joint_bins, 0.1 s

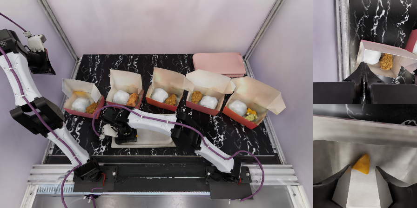R joints 69 142 124 -64 -3 -30, 179 145 17, 0 16 -99, 99 16 2, 46. L joints 31 118 134 -76 21 23, 410 505 255, 59 -6 -80, 2 -100 9, 0. Camera -118 11 853, 51 2 -86, 1 -100 -1

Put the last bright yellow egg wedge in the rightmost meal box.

128 129 128 129 128 127 135 128 128 128 128 128 128 0
